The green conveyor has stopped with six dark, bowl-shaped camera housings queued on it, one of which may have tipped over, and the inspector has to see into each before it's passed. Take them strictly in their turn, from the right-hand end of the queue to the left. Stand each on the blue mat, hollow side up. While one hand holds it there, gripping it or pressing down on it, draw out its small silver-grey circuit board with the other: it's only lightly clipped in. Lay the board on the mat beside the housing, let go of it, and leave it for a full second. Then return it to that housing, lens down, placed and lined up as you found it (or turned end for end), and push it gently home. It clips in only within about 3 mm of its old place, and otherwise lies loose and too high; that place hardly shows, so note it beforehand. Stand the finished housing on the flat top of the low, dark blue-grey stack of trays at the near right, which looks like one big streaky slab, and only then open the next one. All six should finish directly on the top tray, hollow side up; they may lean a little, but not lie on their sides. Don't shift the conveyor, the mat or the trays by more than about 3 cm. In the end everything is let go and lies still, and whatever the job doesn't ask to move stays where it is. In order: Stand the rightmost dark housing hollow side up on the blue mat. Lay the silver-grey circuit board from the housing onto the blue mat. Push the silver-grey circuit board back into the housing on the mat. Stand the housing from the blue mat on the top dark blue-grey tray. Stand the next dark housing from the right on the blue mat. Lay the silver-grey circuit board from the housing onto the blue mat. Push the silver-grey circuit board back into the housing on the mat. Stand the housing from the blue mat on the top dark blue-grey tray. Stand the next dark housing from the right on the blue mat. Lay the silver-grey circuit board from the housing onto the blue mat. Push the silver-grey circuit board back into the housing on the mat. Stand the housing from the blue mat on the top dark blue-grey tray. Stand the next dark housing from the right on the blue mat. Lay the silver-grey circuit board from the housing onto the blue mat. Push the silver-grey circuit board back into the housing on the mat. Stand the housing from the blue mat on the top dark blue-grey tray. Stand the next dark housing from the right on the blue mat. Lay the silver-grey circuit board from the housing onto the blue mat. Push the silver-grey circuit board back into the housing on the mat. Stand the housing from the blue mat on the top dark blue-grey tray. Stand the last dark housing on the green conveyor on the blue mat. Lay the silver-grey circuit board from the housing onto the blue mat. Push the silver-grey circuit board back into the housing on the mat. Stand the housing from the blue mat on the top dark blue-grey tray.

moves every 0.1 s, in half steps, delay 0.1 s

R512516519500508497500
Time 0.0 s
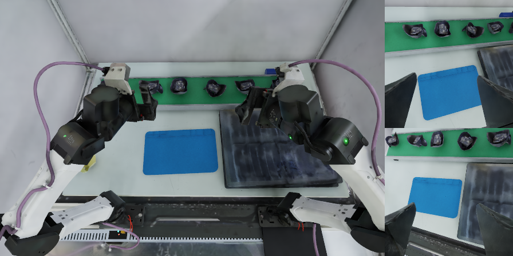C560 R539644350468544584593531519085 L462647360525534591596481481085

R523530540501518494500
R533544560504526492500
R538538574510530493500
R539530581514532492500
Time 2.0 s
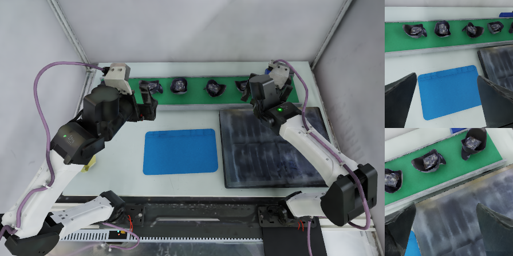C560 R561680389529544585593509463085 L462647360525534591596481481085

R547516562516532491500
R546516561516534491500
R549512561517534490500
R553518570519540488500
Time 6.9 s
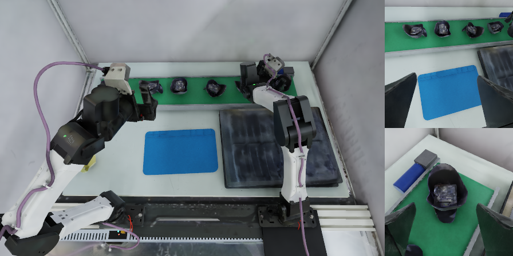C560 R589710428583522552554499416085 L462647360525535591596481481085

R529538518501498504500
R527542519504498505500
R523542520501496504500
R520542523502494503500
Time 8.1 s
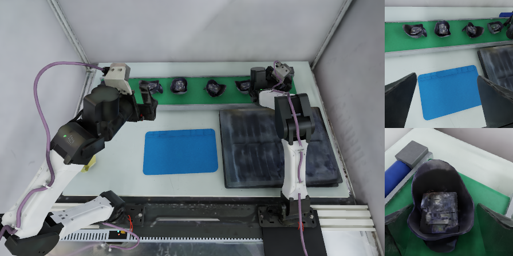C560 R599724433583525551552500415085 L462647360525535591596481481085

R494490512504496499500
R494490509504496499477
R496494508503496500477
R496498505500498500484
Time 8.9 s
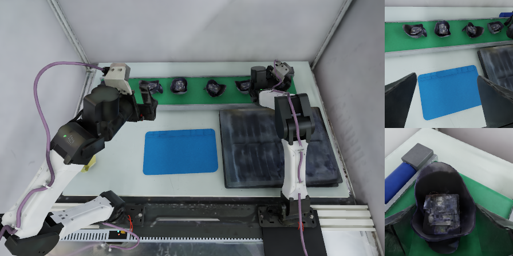C560 R599723434581524553554501416076 L462647360525535591596481481085

R500444500500494500490
R492416496500484500490
R486388491503476500490
R482366486504470499490
R461388469503468500490
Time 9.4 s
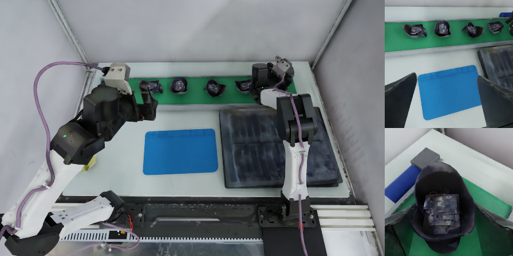C560 R597716435577525559560500420076 L462647360525535591596481481085

R442424456500466500490
R426460445497466500490
R433480455496472498490
R427482457500472500490
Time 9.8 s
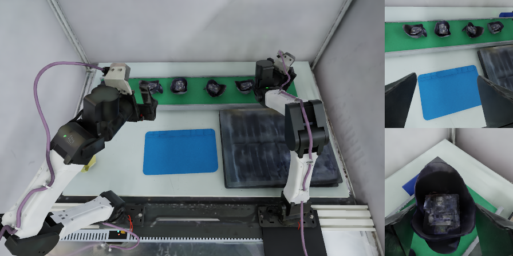C560 R591705429568525569571500430076 L462647360525535591596481481085

R429480456503472500490
R423480445503470500490
R433474455506474501490
R432472456508474501490
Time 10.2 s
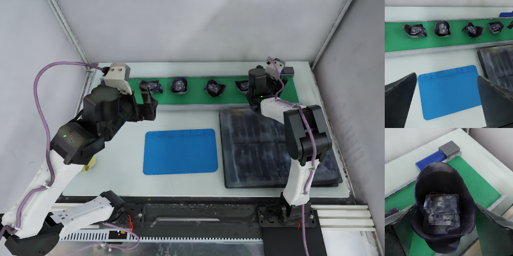C560 R580705423558526577580498440076 L462647360525535591596481481085

R432476453508472501490
R425482444506470501490
R432480453505474504490
R432476456508474504490
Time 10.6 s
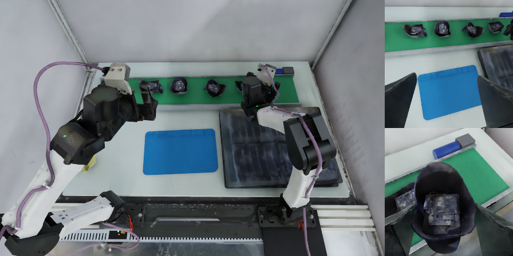C560 R570705416547526584587498452076 L462647360525535591596481481085

R434480452505474504490
R425488441504470502490
R435488451504474502490
R435486451504474502490
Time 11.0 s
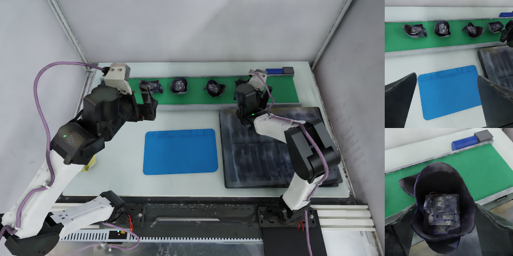C560 R559703410536526590593498464076 L462647360525535591596481481085

R435486451504474502490
R427490443504472502490
R437488450504474502490
R438488451504476502490
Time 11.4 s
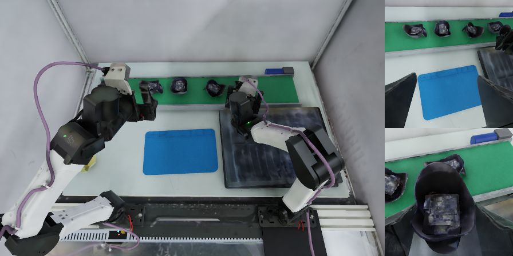C560 R548703404523525594597498476076 L462647360525535591596481481085

R439490449502474503490
R428492441502472503490
R439494449502474503490
R441494449502474503490 L493514500494496499466
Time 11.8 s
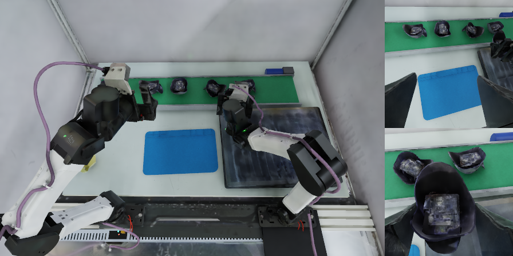C560 R537702397511525596599499489076 L462647360525535591596481481085

R441494449502474503490 L485528504489494498466
R430494440501472502490 L480542503483492498476
R437492447502474503490 L480540503483492498500
R441494449502474503490 L478550501478492497500
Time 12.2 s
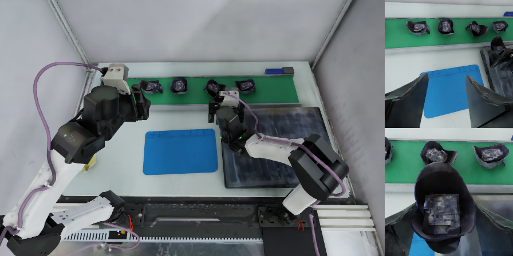C560 R526702390498525597600499503076 L460650361522538590597481485051

R443498448501476502490 L477556502474490495500
R433496441501472502490 L471570505471486495500
R440494447502474503490 L478564501474490495500
R441494449502474503490 L480564497474490495500
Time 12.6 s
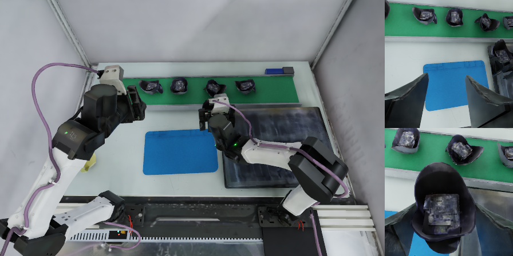C560 R515702383485526596599498516076 L455657362516546587597478493051

R443494451502474503490 L479562498472490493500
R431494442502472503490 L473568501470488493500
R440494447501474502490 L478560501474490495500
R440502450501474502490 L484564499474490495500
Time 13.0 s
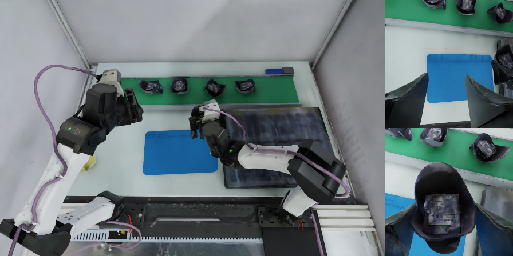C560 R505702376473525593596498528076 L451665362511556582597476503051

R439508453501474502490 L489564498472490493500
R427512447501470502490 L486574501470486493500
R435514454501474502490 L488562501474488495500
R448534464500474503490 L503564500474488495500
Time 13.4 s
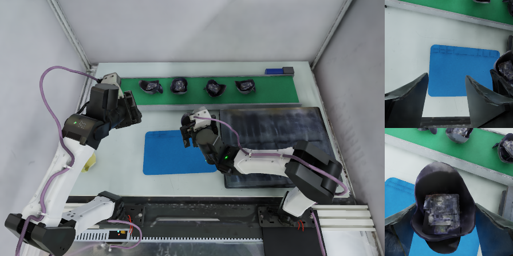C560 R496704369461526589591498541076 L448674363508566575596476511051

R458550474501472504490 L514562499472488493500
R459568473502468506490 L520572500470484493500
R472564473501474504490 L516560498474486495500
R482566479501472504490 L531556494474486495500
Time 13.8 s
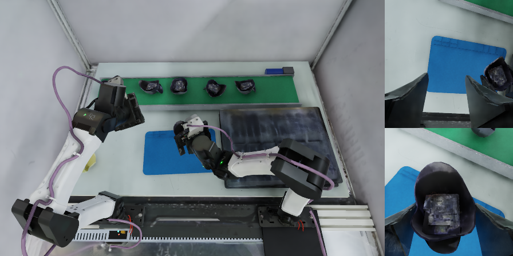C560 R490712365451527583586497551076 L449683364505575566595475520051

R486560485503470508490 L541550494474484495500
R490570490504466509490 L550556497471482495500
R497574492502474506490 L556558501466476495500
R498558494503480508490 L560552503466474495500
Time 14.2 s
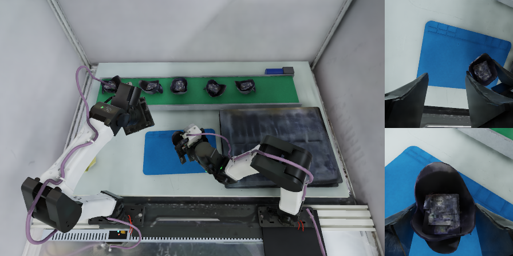C560 R488726363441529575578497562076 L456693364504584554593477528051

R492526493506486511490 L552534503473474498500
R492502493507490512490 L554536502472474496500
R499492496504494509490 L554540499470472497500
R506494495502496506490 L549536498473476498500
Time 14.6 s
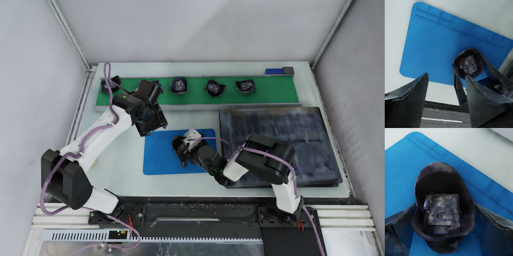C560 R486732363436528571574498567076 L466700365501591541589481541051

R509496496 L556544495469476499500
R512498496 L560546490465476497500
R512500496 L556536491469478496500
R510504497 L555542486466480495500
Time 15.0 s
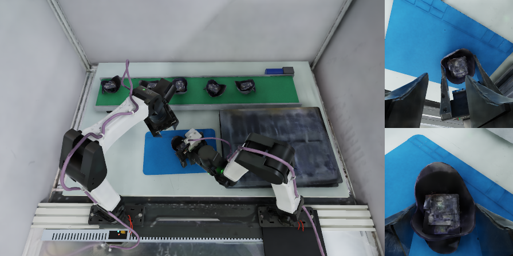C560 R486732362435527571573499568076 L475708367498596528584487552051

R504502499 L548538481466480495500
R500502500 L548534481469482496500
R500506500 L540530480473486498500
R502510499 L529524473479488498500
